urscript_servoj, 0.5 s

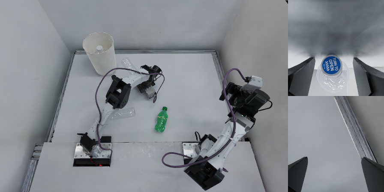R joints -43 40 44 -29 -24 -7, 232 -429 264, 88 -26 -39, -30 -95 -5, 88. L joints -38 152 128 -60 -23 106, 480 49 11, 31 24 -92, -60 80 1, 64. Camera -160 18 956, 48 0 -88, 0 -100 0
servoj([-0.7518, 0.7030, 0.7637, -0.5007, -0.4260, -0.1243]) # right
rq_move(0) # right
servoj([-0.6651, 2.6462, 2.2411, -1.0504, -0.4018, 1.8521]) # left
rq_move(67) # left

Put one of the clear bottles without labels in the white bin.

servoj([-0.6651, 2.6462, 2.2411, -1.0483, -0.4018, 1.8522]) # left
rq_move(189) # left
